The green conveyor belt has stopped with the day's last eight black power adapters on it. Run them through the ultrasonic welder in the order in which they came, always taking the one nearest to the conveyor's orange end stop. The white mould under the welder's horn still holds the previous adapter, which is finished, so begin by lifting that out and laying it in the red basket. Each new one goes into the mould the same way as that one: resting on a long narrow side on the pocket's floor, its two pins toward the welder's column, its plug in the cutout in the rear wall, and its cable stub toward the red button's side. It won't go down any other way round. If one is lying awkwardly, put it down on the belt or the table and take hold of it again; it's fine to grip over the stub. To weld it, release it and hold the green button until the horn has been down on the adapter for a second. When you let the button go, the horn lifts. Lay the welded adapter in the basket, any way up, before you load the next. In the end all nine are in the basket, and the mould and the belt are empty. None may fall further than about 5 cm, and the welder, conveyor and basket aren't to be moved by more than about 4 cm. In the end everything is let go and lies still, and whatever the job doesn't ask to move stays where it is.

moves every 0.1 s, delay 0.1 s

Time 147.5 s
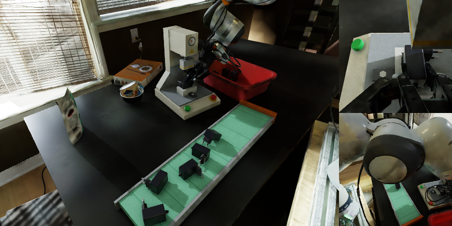C536 R517610459436564458446500584028e591499392

R501498498500500500472
R501498498
R501498498
R501498498
R501498498
R501499498
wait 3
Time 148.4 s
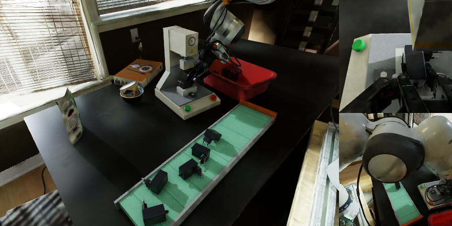C536 R517610458436564458446500584028e591498392

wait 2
R500499500
R500496500
R500490500
R500484500
R505480499502499501490
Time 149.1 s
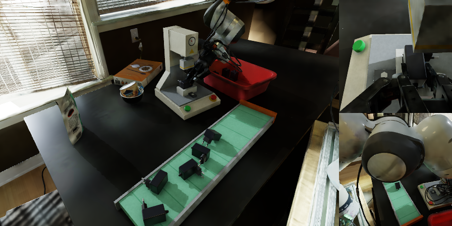C536 R517609458436565459446500584028e591497392

R511477498504498501490
R532478497512495503490
R553481497521491505490
R569481504529487505490
